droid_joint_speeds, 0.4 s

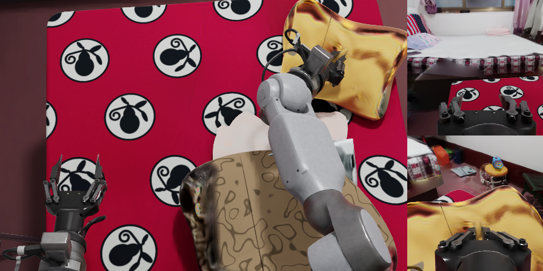R joints -15 78 -4 31 61 -4 49, 743 -420 60, 56 -60 -58, -73 -69 1, 10. L joints 46 -36 33 -123 -53 -1 -56, 489 155 224, 94 -9 -32, -9 -100 0, 67. Camera 101 -44 1356, 34 -3 -94, -9 -100 0

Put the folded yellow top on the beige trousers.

[-0.07, -0.14, 0.04, 0.47, 0.06, -0.23, 0.26, 1.00, 0.00, 0.00, 0.00, 0.00, 0.00, 0.00, 0.00, 0.24]
